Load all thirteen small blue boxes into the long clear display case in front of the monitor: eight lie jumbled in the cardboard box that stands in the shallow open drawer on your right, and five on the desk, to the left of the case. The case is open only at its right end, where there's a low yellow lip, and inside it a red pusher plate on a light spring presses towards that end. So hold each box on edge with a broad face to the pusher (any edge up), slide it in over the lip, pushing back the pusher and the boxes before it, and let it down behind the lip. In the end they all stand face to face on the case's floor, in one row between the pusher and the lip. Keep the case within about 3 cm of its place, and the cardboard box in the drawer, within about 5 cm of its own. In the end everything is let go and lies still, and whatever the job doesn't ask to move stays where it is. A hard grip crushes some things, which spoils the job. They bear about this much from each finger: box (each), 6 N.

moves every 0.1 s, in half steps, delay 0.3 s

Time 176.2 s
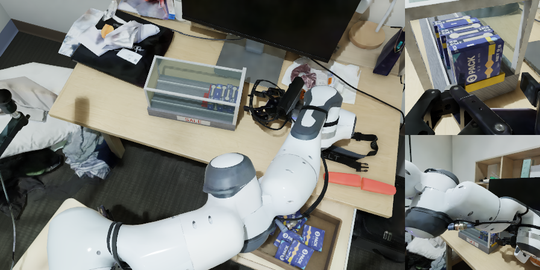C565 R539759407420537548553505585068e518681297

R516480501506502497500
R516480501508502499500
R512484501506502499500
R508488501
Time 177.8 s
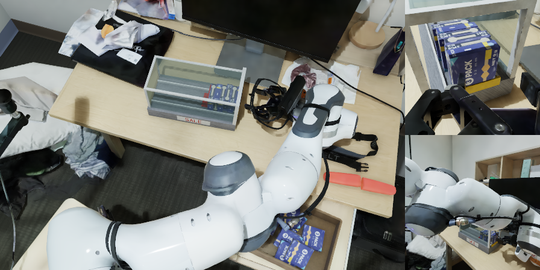C565 R540756408421536549553501585071e519680297

R555476443494510499500
R541472421486512499500
R524472412482512498500
R510478407476518496500
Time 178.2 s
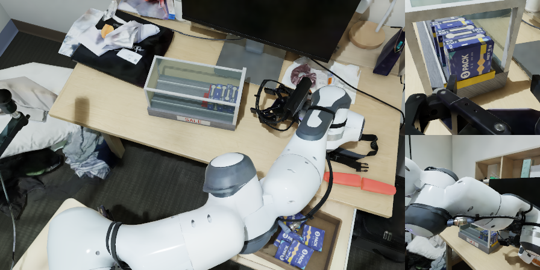C565 R548755404423537552556500583088e520677294

R500484402470524495500
R489490415470524495500
R487492413468526495500
R489494413466528493500
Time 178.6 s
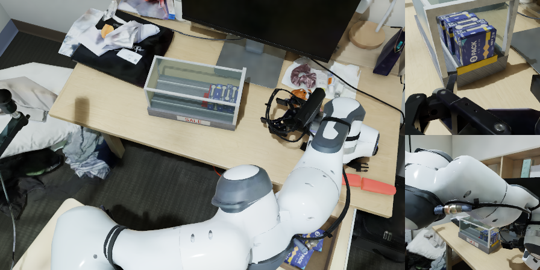C565 R554752393427541555562504578088e524668284

R490492427470524493500
R494488425471526491500
R501486424469528491500
R502486436473524492500
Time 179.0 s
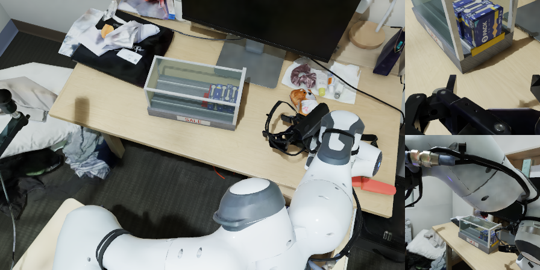C565 R555753377437551559573514567088e525650271

R504484434471526491500
R508484434471528489500
R507484446475524490500
R509482445475524490500
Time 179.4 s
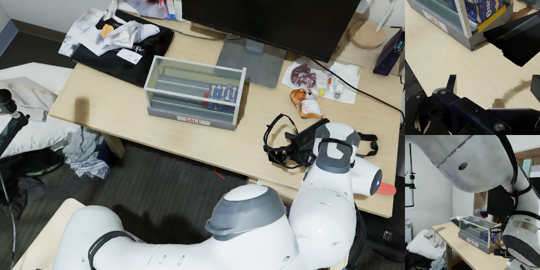C565 R557754364447561559582520553088e522637265

R511482443473526490500
R512482453477524492500
R512482451475524490500
R514482449475526490500
